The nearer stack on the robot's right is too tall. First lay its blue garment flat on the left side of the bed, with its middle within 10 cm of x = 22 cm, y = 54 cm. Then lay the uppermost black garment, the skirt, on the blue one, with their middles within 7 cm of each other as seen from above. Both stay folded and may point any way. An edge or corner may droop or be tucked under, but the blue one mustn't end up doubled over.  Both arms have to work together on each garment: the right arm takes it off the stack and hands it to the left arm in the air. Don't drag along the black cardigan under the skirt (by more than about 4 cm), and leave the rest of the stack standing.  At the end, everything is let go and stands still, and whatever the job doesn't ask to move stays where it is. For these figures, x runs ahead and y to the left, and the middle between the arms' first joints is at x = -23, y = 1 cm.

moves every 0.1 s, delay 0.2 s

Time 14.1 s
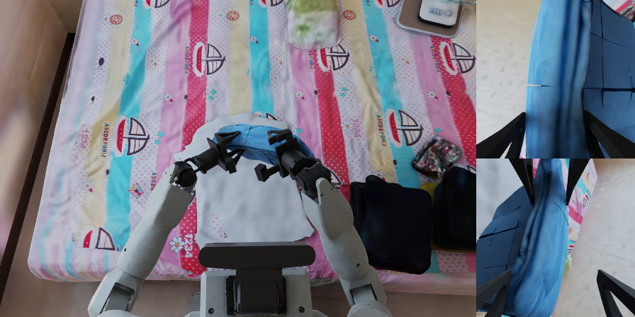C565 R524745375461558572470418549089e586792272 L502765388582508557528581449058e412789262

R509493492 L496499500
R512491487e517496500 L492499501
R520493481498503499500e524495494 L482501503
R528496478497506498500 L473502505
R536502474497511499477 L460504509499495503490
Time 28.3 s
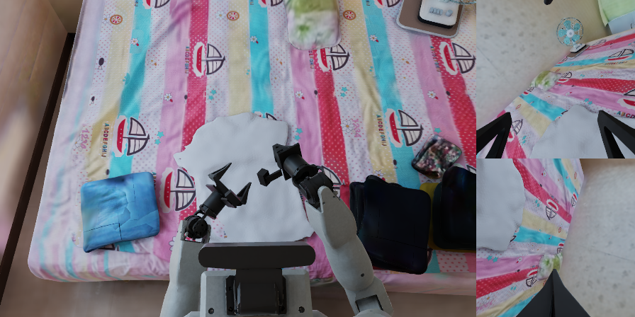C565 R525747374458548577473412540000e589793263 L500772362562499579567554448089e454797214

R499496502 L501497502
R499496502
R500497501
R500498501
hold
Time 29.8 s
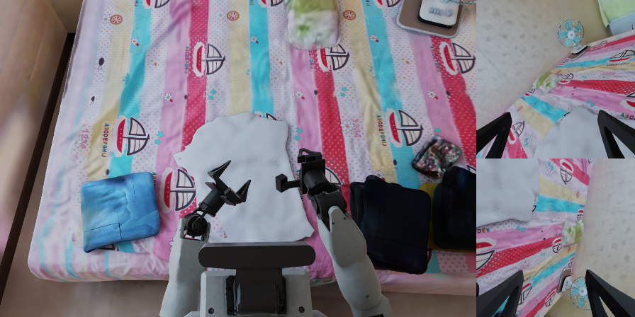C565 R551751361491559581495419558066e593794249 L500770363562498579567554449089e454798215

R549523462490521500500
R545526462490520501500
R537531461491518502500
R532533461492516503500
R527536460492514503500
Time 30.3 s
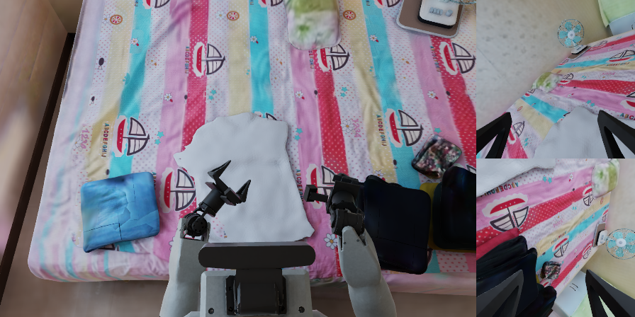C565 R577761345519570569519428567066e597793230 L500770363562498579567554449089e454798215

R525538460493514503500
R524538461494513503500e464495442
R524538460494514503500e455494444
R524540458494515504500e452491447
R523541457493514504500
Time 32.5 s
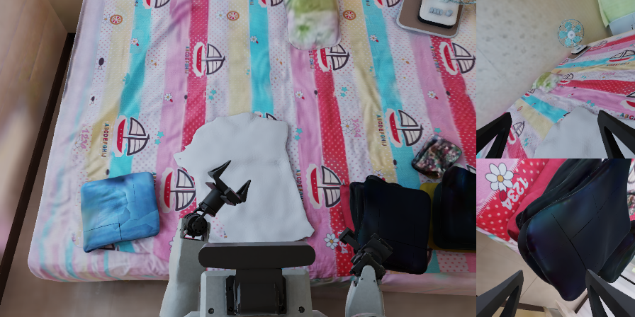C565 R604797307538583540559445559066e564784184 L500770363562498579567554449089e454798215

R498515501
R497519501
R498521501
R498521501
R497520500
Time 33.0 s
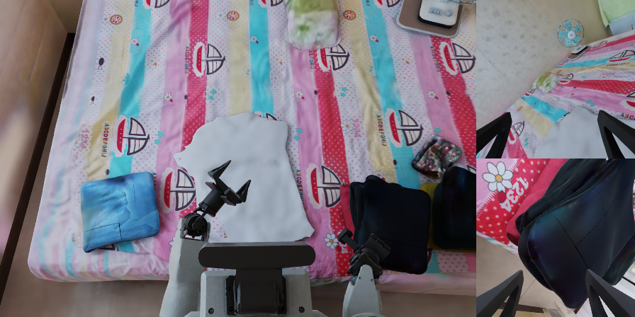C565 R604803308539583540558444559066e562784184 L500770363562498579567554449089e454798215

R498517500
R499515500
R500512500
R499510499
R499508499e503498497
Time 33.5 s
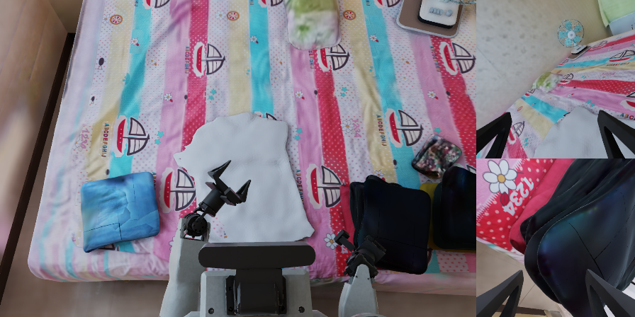C565 R604811309539583539558445559066e560783183 L500770363562498579567554449089e454798215

R499507499e504498497
R500505499
R501503500
R500502500
hold
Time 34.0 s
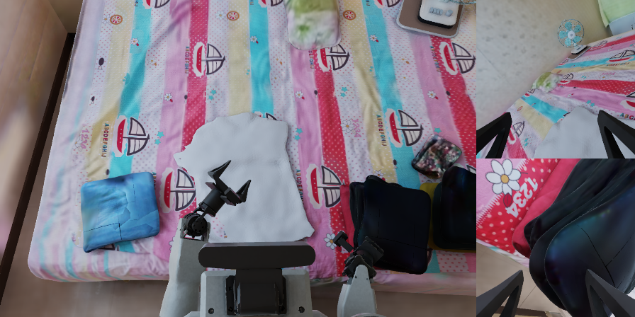C565 R604813309538584539559445559066e560783182 L500770363562498579567554449089e454798215

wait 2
R500502500
R500503500
R500504500
R500504500
R500504500
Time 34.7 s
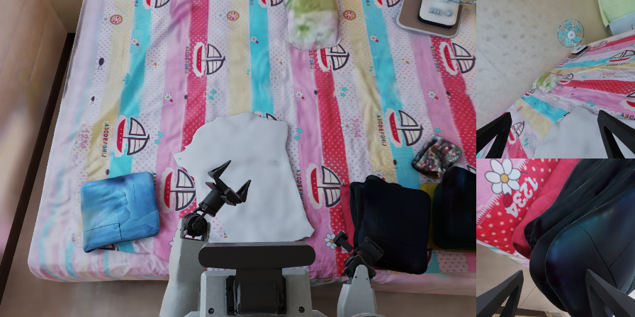C565 R604814309539583539559445559066e560783182 L500770363562498579567554449089e454798215

R500503500
R500502500500500500460
R500501500500500500460
R499501499499500501460
R496504498498500502469
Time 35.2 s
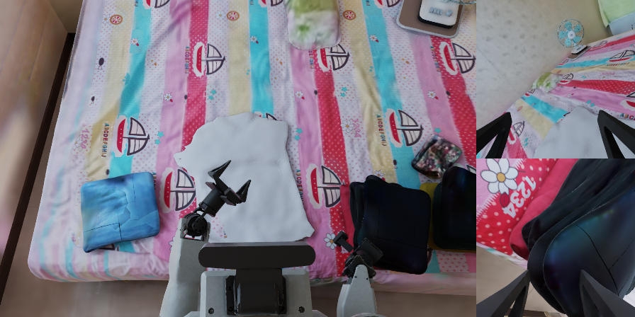C565 R605814310540582541557442558032e560783182 L500770363562498579567554449089e454798215

R498506498499500501482
R499507498499500501490
R499506498499500501490
R500505498499500501490
R500505498
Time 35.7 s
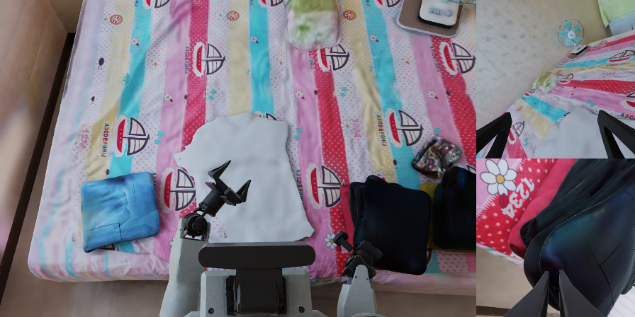C565 R605814310539582541558443559011e561783182 L500770363562498579567554449089e454798215

R499506498
R498506498
R499505498
R499505498
R499505498
R499506498
R499506498
R499505498
R499505498
R499505498
R499505498
R500505498
R499504498
R499504498
R499501498
R499498498
R499495498
R499492498
R498487500
R498483502
R499477505
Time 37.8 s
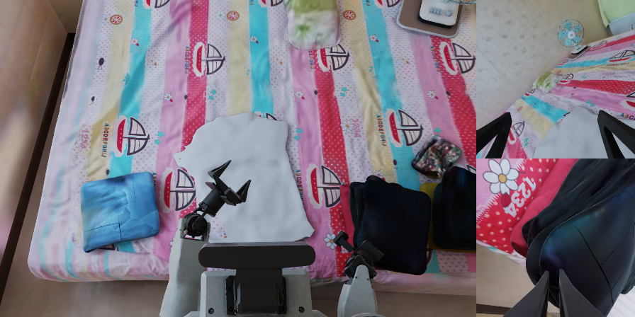C565 R604813308538584539559445560011e561783183 L500770363562498579567554449089e454798215

R498474507
R498469510
R499465513
R499463515e504515528
R499463515e500516531
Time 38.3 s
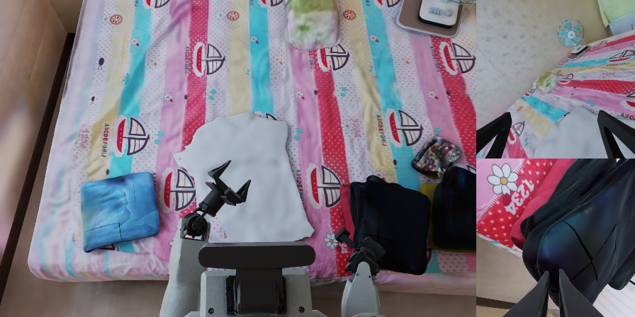C565 R603802310537585538559447561011e564786187 L500770363562498579567554449089e454798215

R499467513
R499472510
R500479507
R501484506e493507516
R501490503e491505511
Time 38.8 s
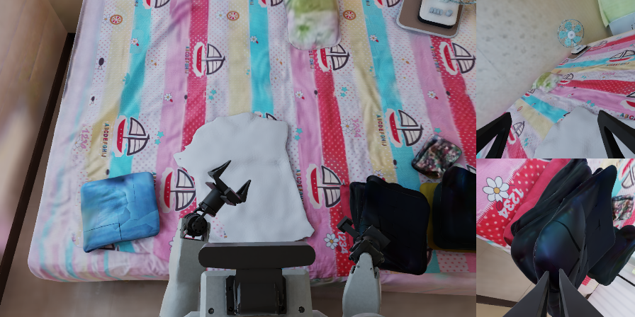C565 R602790315538584538559446560010e566791197 L500770363562498579567554449089e454798215

R500493501
R500495500
R500495500
R500495500
R500495500
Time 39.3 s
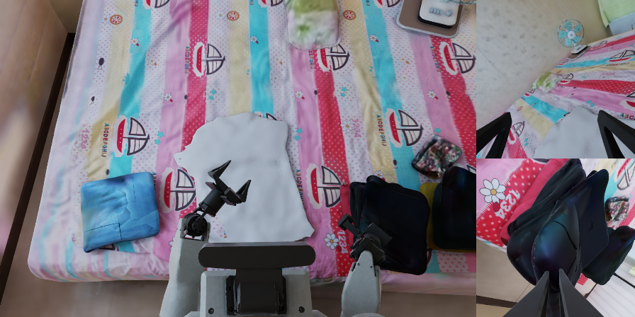C565 R602789316538584539559446560010e564792200 L500770363562498579567554449089e454798215

R500496500
R500498500
hold
hold
hold
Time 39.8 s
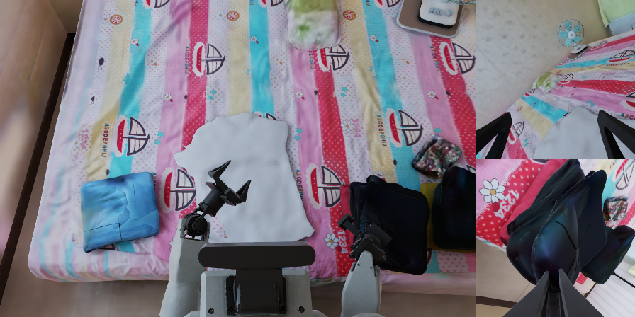C565 R602788316538584539559445560010e564792201 L500770363562498579567554449089e454798215

R500497502
R500495504501499499491
R499489510503497498490
R499486512504495497491
R498479518505493496490
R497475522506492496490
R496470527508490495491
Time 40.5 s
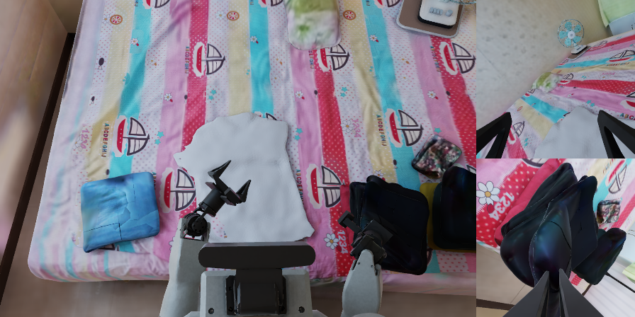C565 R602783319539581544554442561010e567794204 L500770363562498579567554449089e454798215

R496466530509489495490e512507525
R496461533510488494491e515507529
R495457536512487494490
R492459536512486493490
R489462535511486494491
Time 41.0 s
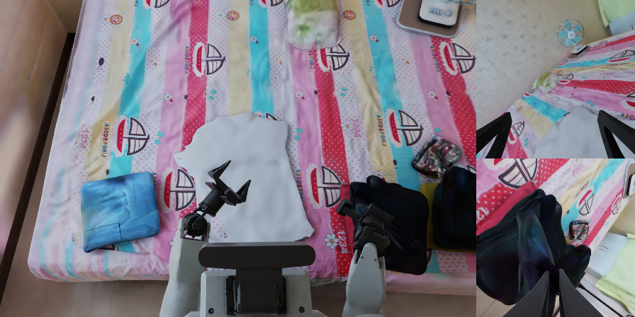C565 R600767333534571561537430560010e575796216 L500770363562498579567554449089e454798215

R482467533509485495491
R479470532509485496491
R473475529508485497491
R469480527507485498491
R462485526506483499491
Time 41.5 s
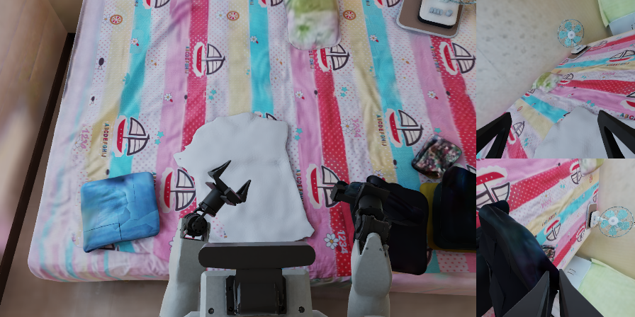C565 R590752348522559578517419557010e584797229 L500770363562498579567554449089e454798215

R458488525505483499491e513498520
R453492523505483500491e512498519
R452493523505482500491
R452495522504483500491
R452493522504483500491
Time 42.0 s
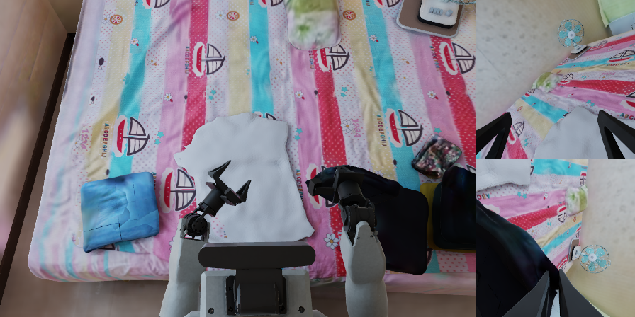C565 R567749358497554584500416554010e587797240 L500770363562498579567554449089e454798215

R451492522504483501491
R451492523505483501491
R454492522505484501491
R457493520504485501491
R463493517503487502491e500496526
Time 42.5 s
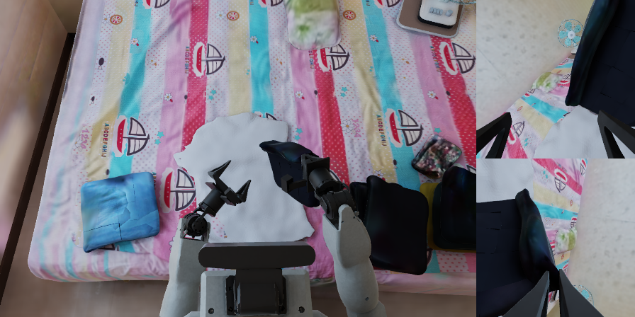C565 R542748367471551581484414549010e586796251 L500770363562498579567554449089e454798215

R466492516503489502491e500496524
R474493513503491501491
R479493511503492501491
R484494508503495502491
R488495506503496502491
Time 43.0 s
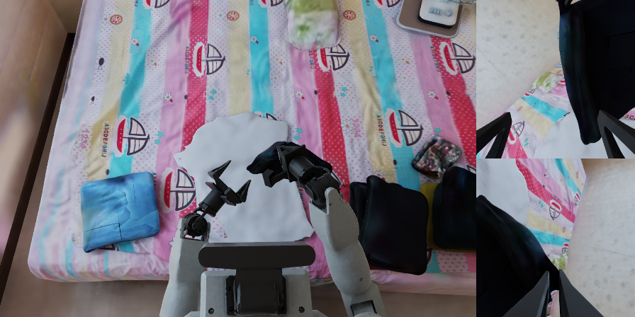C565 R527747373456550575476413544010e585795261 L500770363562498579567554449089e454798215

R493496503502498501491
R496496502
R498496502
R499497502
R499497501
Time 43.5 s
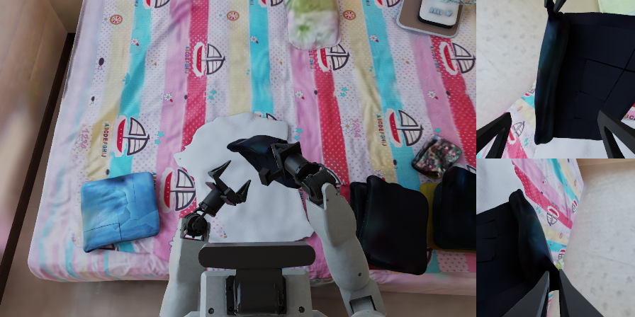C565 R524747374454549574475413542010e585795263 L500770363562498579567554449089e454798215

R499497501
R499497501
R499497501
R499498501
hold
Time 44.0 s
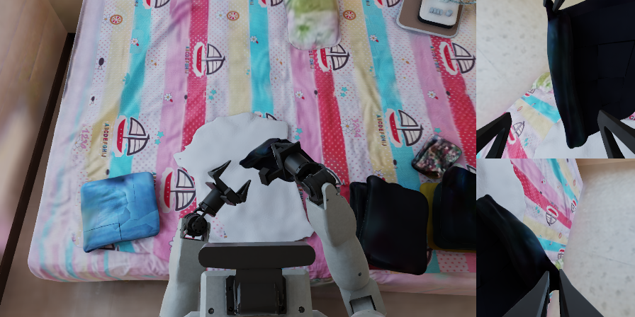C565 R524747374454548574475412541010e585795263 L500770363562498579567554449089e454798215

hold
hold
hold
hold
hold
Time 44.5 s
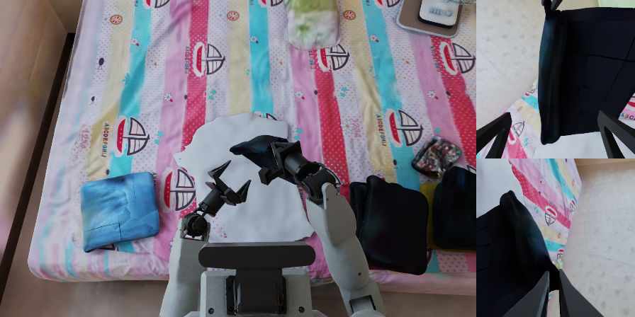C565 R524746375453548575476412541010e585795263 L500770363562498579567554449089e454798215

hold
hold
hold
hold
hold
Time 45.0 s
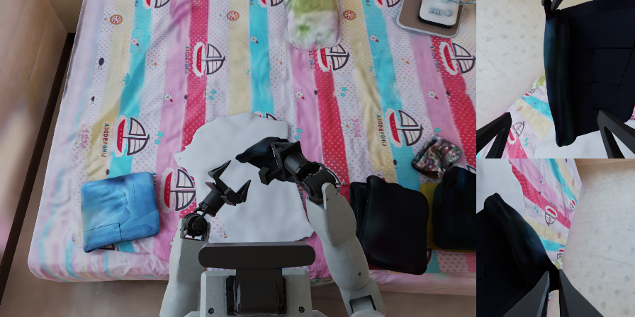C565 R524746375454548575476412541010e585795263 L500770363562498579567554449089e454798215

hold
hold
hold
hold
hold
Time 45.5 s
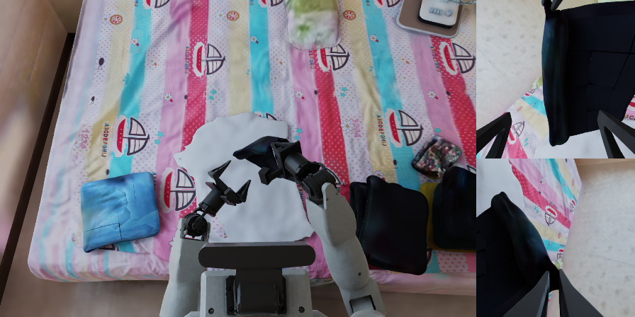C565 R524746375454548575476412541010e585795263 L500770363562498579567554449089e454798215

hold
hold
hold
hold
hold
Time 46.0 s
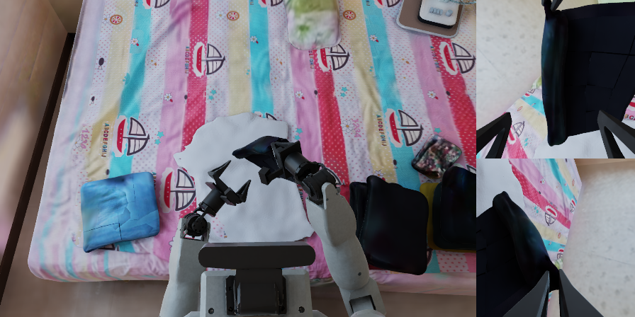C565 R524746375454548575476412541010e585795263 L500770363562498579567554449089e454798215

hold
hold
hold
hold
hold
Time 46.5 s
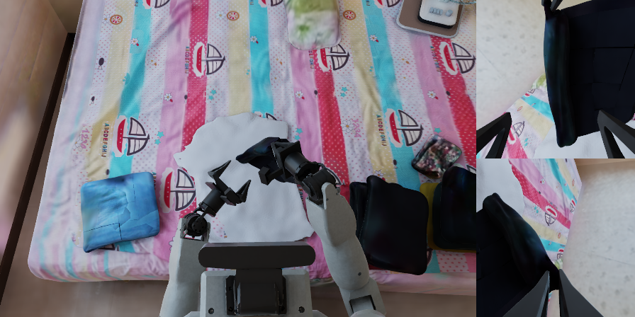C565 R524746375453548575476412541010e585795263 L500770363562498579567554449089e454798215

hold
hold
hold
hold
L502500503
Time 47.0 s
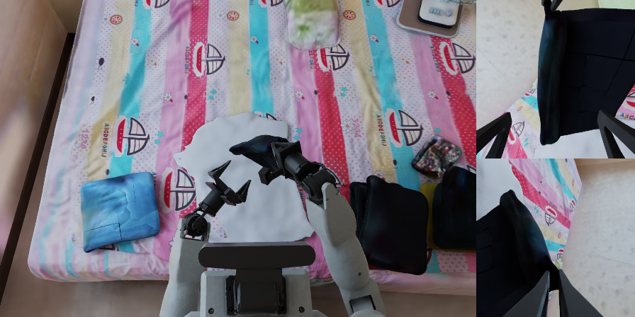C565 R524746375453548575476412541010e585795263 L500770363562498579567554449089e454798216

L504500506
L510499512
L514498517
L517498522e500504526
L517497524e498504528
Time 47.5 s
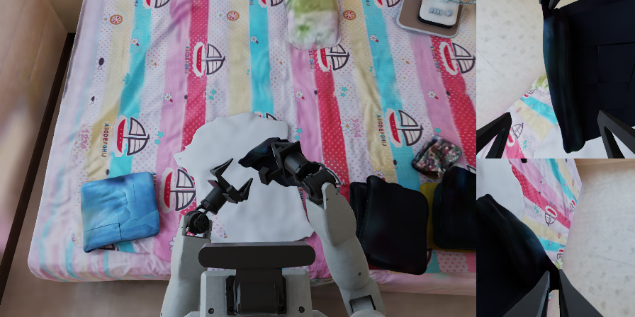C565 R524746375453548575476412541010e585795263 L504770367563498578566554448089e455798220

L516498523
L513499522
L512499519
L513498516e498501520
L509498511e493501515
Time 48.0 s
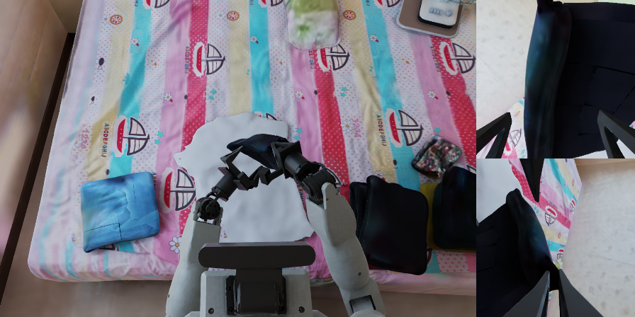C565 R524746375453548575476412541010e585795263 L511770377563498578566554448089e456800231

L504499508
L498501505500499501460
L499502502499499501460
L499502501499499500460
L498500501500499500460
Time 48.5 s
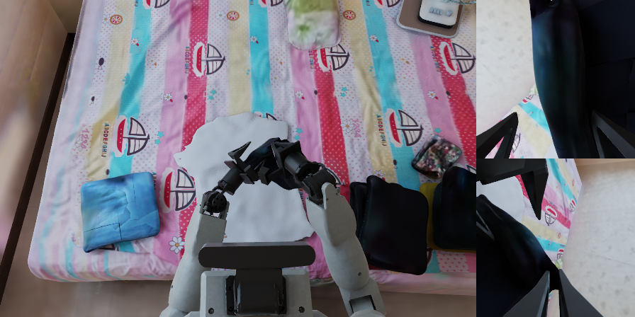C565 R524746375453547575476412541010e585795263 L515770380563499578566554448055e456800236

L499500500500500500461
L500501499499501500465
L500501500500500500465
L500500500500500500465
hold
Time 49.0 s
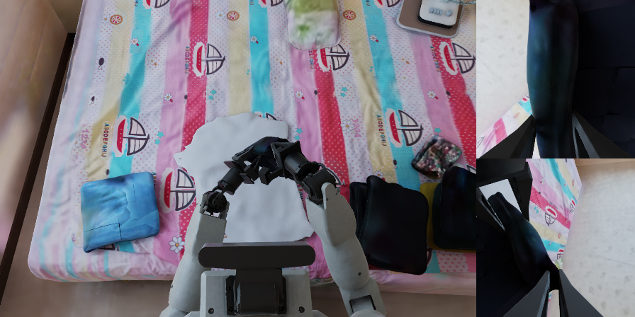C565 R524746375453548575476412541010e584795263 L514770381562498578566554449036e456800236

hold
hold
hold
hold
R500500500500500500540
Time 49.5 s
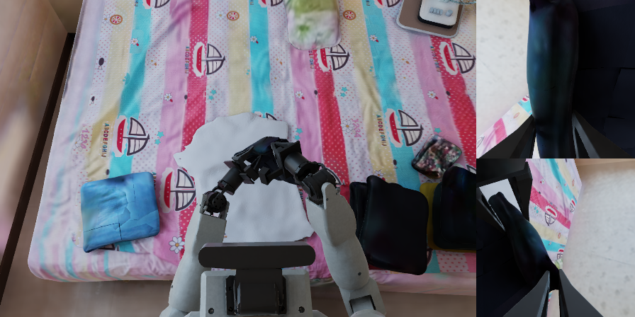C565 R524746375453548575476412541010e584795263 L514770381562498578566554449036e456800236

R500500500500500500540
R500501500500500500532
R500503500499500500512 L499496500
R500503500 L499496500
L500496499
